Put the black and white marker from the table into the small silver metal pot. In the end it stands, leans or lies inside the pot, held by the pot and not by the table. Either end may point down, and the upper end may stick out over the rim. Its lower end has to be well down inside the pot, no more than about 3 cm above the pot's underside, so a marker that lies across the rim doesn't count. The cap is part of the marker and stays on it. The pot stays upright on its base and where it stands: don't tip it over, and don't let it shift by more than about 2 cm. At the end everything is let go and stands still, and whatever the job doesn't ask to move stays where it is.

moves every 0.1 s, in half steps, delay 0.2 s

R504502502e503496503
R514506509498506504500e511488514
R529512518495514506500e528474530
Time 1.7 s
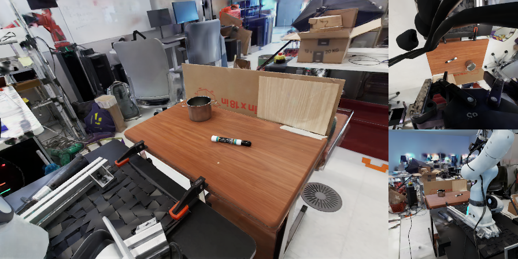C532 R486478317502594533431477568087e375432249

R551522532493524510500e547456550
R572532549490532513500e569442574
R590546562487540518500e593430598
R606562571484546521500e617426618
R620584580482550525500e640430635
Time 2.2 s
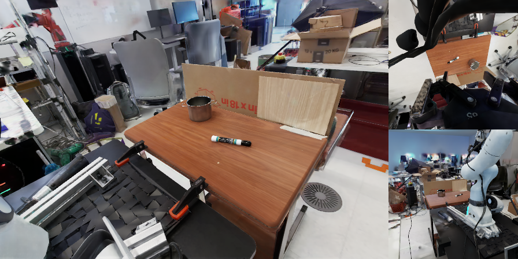C532 R491482321502595531440476576087e380428254

R628606586479554526500e659442646
R632632592480556528500e676458654
R629656593479558530500e690480656
R622678594481560531500e696504653
R613698590481560531500e699528645
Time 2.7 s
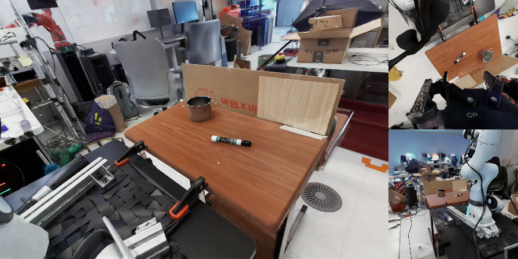C532 R511504337495598520473479594087e405418276

R597712587484560530500e696552633
R582720580487558529500e688572618
R563720573487556527500e674588605
R548712564489554528500e657598588
R533698557490550526500e640602574
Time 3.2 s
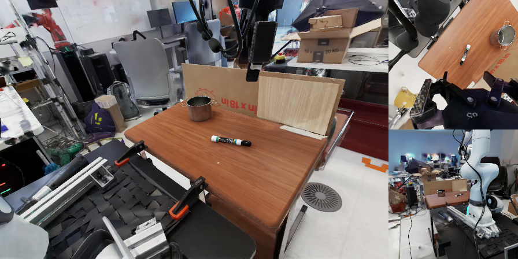C532 R524539350485598513508488599087e433423297

R524676549492544523500e619598557
R516648541493538519500e597590543
R513612535498532514500e572574529
R512572527499524511500e550552516
R514532522502516505500e528530506
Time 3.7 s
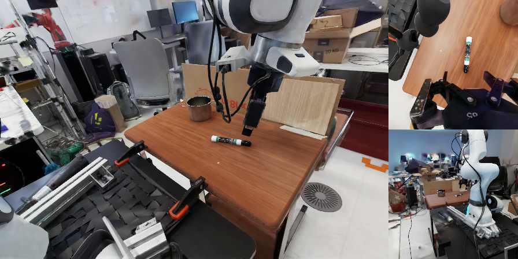C532 R525575357474596511535499594087e455438310

R514506517503510503500
R513492515504508502500
R509490513504506502500
R507492510504506502500
R505494509
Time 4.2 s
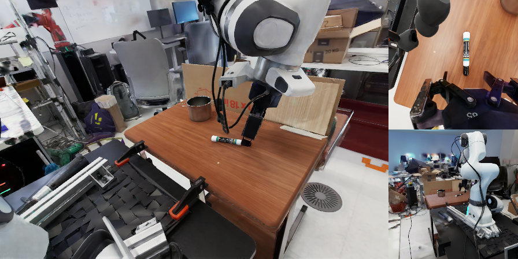C532 R526583359472595512541501591087e460444313

R504494506
R502496505
hold
hold
hold
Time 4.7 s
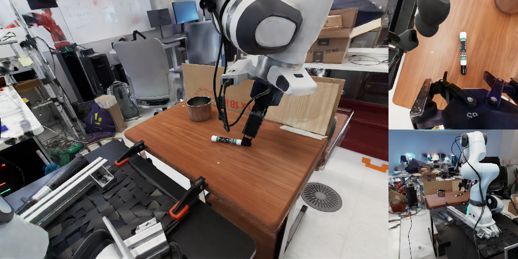C532 R527582360472595514543499590087e461444312

hold
hold
hold
hold
hold
hold
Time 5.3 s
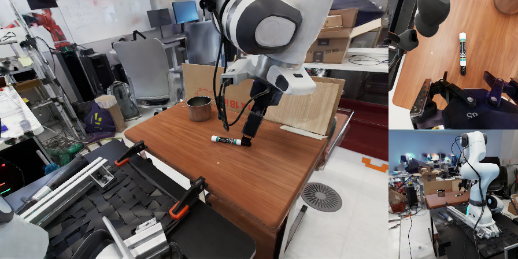C532 R527582360472595514543499590087e461444312

hold
R497514501498500499472
R495524502498500499472
R495526502498500499476
R496528505499500497487
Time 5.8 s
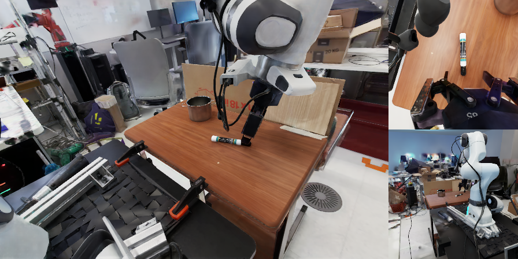C532 R526582360471595514543500590078e461444312

R497526507
R500524509
R501524512
R502524510
R502524510
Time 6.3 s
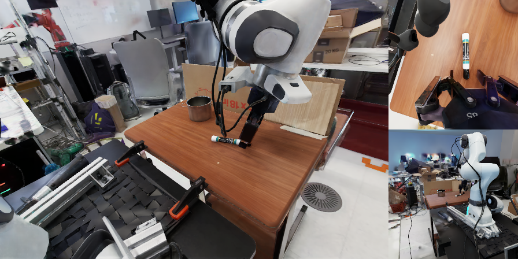C532 R524587360469594513543501590060e463446313

R503518508
R505512509
R506508507
R506504507501498494500
R506504505501498494500
